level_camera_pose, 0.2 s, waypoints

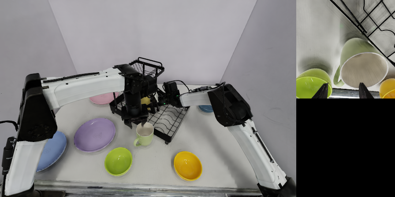R -20 521 545, -95 31 4, -5 -4 -100, 81. L -44 455 348, 5 100 -1, 99 -4 15, 44. Camera 591, 1 66 76, 100 -1 0
R495630386405531504495496400081 L489614337505600499599496515044

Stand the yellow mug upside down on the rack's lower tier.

R494628386404529502497498400040 L488615337500600500599500515044
